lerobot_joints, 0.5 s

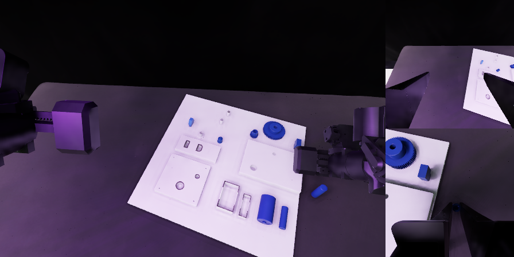R joints -5 105 64 -21 0 0, 421 -285 31, 46 -4 -89, -9 -100 0, 11. L joints -1 70 75 -44 0 0, 354 245 279, 77 -2 -64, -2 -100 0, 86. Camera 153 27 540, 58 4 -82, 6 -100 0
{"right_j1.pos": -4.7, "right_j2.pos": 105.0, "right_j3.pos": 63.7, "right_j4.pos": -21.1, "right_j5.pos": 0.2, "right_j6.pos": 0.1, "right_grip.pos": 12, "left_j1.pos": -0.6, "left_j2.pos": 69.9, "left_j3.pos": 74.7, "left_j4.pos": -44.4, "left_j5.pos": 0.3, "left_j6.pos": 0.3, "left_grip.pos": 100}

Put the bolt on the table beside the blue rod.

{"right_j1.pos": -4.7, "right_j2.pos": 105.0, "right_j3.pos": 63.3, "right_j4.pos": -20.7, "right_j5.pos": 0.2, "right_j6.pos": 0.1, "right_grip.pos": 29, "left_j1.pos": -0.6, "left_j2.pos": 69.9, "left_j3.pos": 74.7, "left_j4.pos": -44.4, "left_j5.pos": 0.3, "left_j6.pos": 0.3, "left_grip.pos": 100}
